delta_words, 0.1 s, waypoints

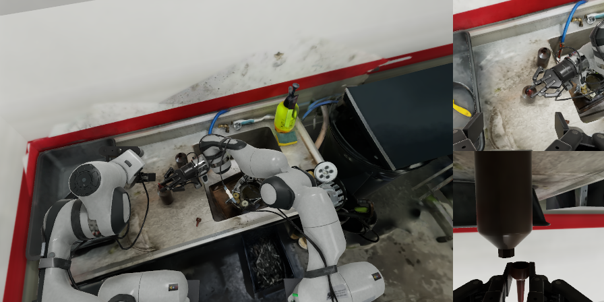R -304 1084 534, -84 6 -54, 54 -1 -84, 24. L -317 803 437, -2 87 50, 100 2 1, 89. Camera 1256, -1 83 56, 100 1 0

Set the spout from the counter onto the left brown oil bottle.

R left 6 up 2 away 15 tipnear 1 cw 2 tipleft 2 close 24
